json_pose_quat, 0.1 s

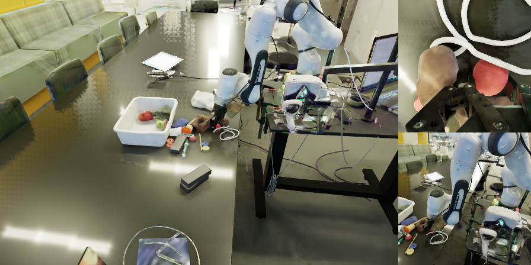R 470 233 22, 18 -8 -98, 42 91 0, 42. Camera 386 1437 833, 12 -81 -58, -99 -14 0
{"arm": {"position": [0.470, 0.233, 0.022], "rotation": [0.095, 0.213, 0.972, -0.019], "gripper": 0.042}}

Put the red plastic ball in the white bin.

{"arm": {"position": [0.468, 0.232, 0.023], "rotation": [0.093, 0.213, 0.973, -0.021], "gripper": 0.003}}
